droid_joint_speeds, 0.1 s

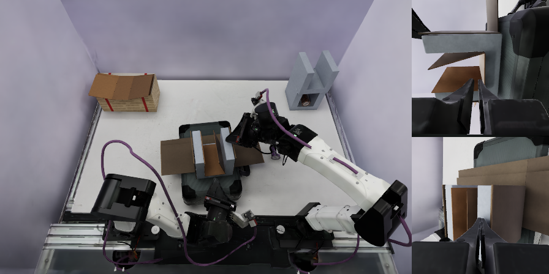R joints 39 69 62 -29 -7 51, 246 -42 243, 55 60 -58, 9 -73 -67, 0. L joints -100 98 33 42 -79 66, 123 1 151, 93 -35 -8, -8 0 -100, 9. Camera -203 21 949, 54 2 -84, 0 -100 -2

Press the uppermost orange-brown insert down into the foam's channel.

[0.00, 0.02, 0.12, -0.12, 0.00, 0.00, 1.00, 0.00, 0.00, 0.03, -0.10, -0.02, -0.06, 0.90]
